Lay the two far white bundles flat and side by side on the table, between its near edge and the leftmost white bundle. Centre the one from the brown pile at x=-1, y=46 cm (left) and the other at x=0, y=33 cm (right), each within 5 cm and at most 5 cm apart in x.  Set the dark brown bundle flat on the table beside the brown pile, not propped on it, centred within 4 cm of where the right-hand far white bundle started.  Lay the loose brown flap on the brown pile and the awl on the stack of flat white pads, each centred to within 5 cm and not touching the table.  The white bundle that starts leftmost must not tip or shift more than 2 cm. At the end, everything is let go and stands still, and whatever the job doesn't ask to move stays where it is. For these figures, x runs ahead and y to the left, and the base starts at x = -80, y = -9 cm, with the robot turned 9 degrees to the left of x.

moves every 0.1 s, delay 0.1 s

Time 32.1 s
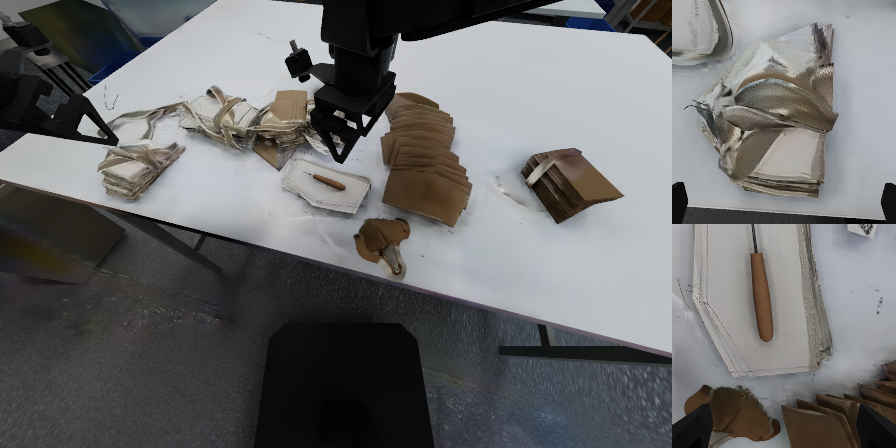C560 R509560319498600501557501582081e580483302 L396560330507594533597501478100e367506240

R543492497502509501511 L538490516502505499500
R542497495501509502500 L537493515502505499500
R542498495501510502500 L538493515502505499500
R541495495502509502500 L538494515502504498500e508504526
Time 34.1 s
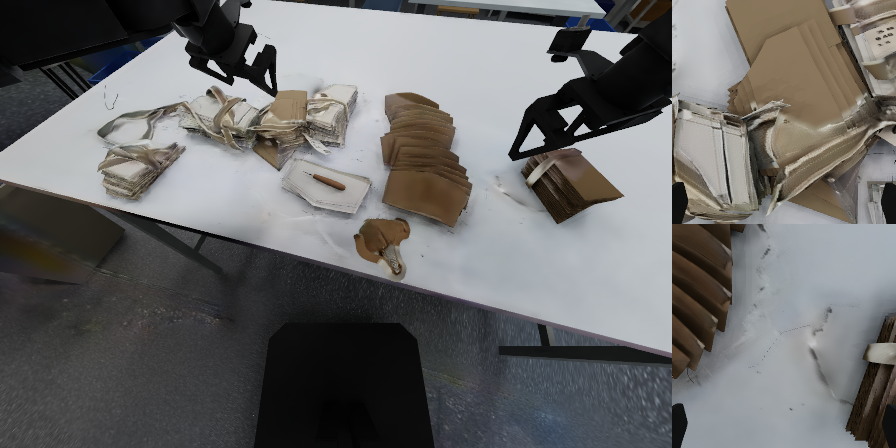C560 R583558315495598519595499530099e638492253 L462557361517592537591500458100e397506292

R539499497502510502500 L530499518
R541498499503509502500 L530499518501501499500e525507519
R542499497503510502500 L530500517501502499500e525509518
R542498498503510501500 L529502516
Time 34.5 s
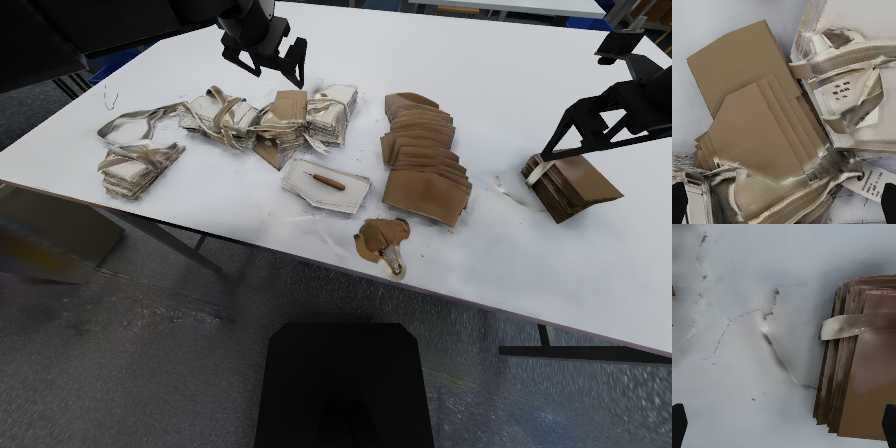C560 R596559314496597522598500520099e643498242 L475557368518591537589501455100e408507299

R539498497502509501500 L527501517500501499500
R527498498502507502500 L517499512
R522498498502505502500 L513500511
R520498498502504501500 L514500511
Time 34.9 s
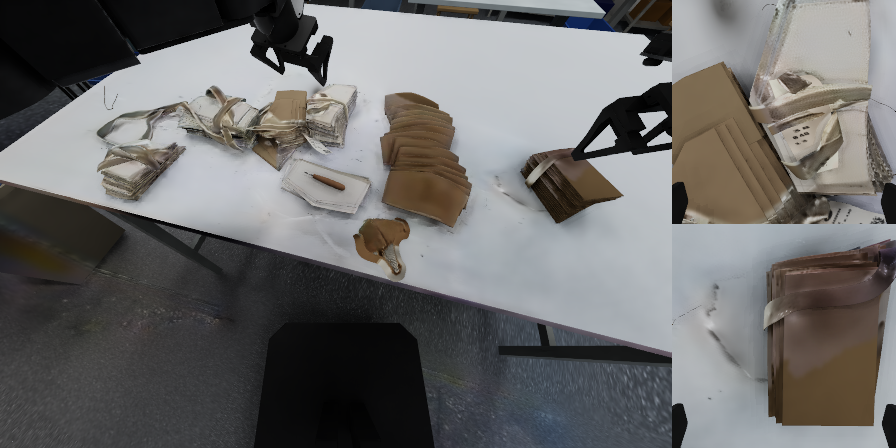C560 R608559313497597524599500511099e645501234 L485558373520591536588500453100e417508305

R522498498502506501500 L517500511501500500500
R517498497501504501500 L513500507
R511498498501503501500 L507501506
R506497498502502501500 L505501506500500500500
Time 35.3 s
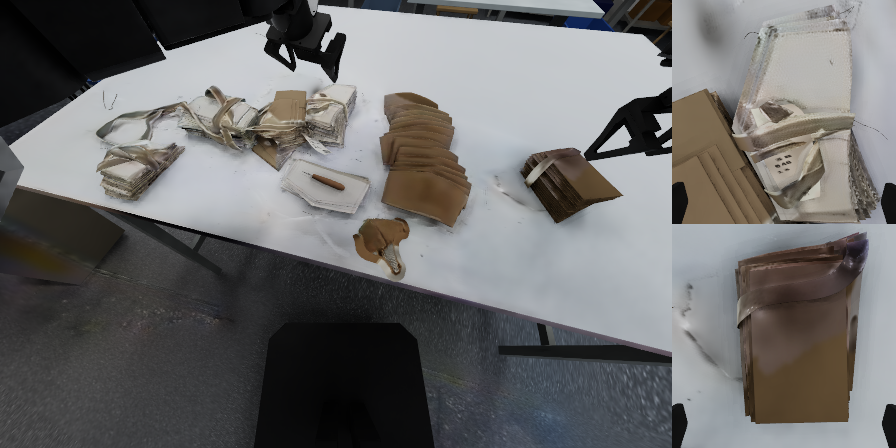C560 R613560313498597525600500508099e645502231 L490558376520591537588500452100e423508307

R504497498 L507501505
R504497497 L507501505
R504497497 L506501504
R504497497 L505501504
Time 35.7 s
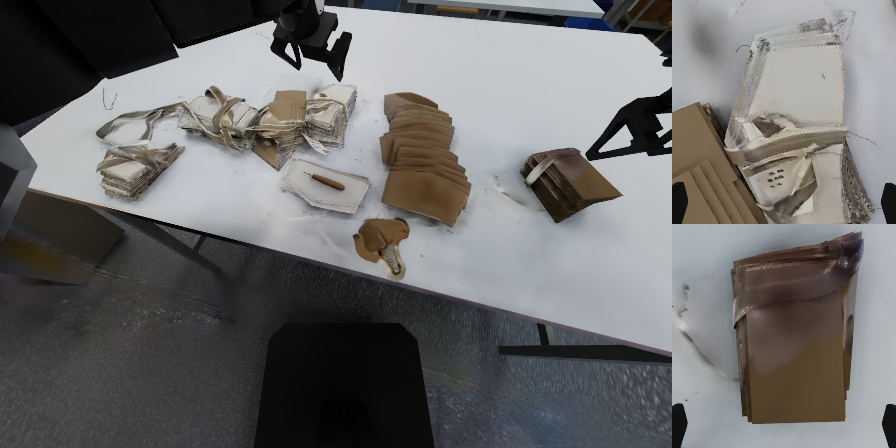C560 R614560313498597525600500507099e645502231 L493559378520591537588500452100e426508309

R502498498 L505500504501501500500
L503500503
hold
hold
